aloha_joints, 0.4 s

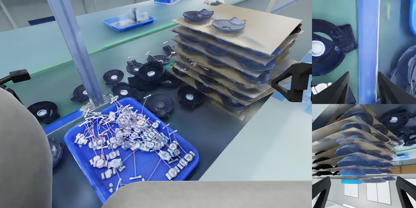R joints 51 72 126 -142 7 -67 -67, 324 -243 262, 77 4 -63, -3 100 4, 89. L joints -67 87 -72 -82 36 17 -69, 389 481 89, 9 -34 -93, -73 -66 17, 39. Torso joints 480. Base. Camera 64 60 466, 70 -1 -72, 0 -100 0
[-1.163, 1.519, -1.255, -1.427, 0.631, 0.302, -1.200, 0.43, 0.892, 1.259, 2.191, -2.480, 0.116, -1.164, -1.173, 0.99, 0.480, 0.000, 0.000, 0.000]

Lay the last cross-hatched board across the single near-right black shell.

[-1.291, 1.567, -1.364, -1.700, 0.490, 0.445, -1.119, 0.45, 0.892, 1.259, 2.191, -2.480, 0.116, -1.164, -1.173, 0.99, 0.480, 0.000, 0.000, 0.000]
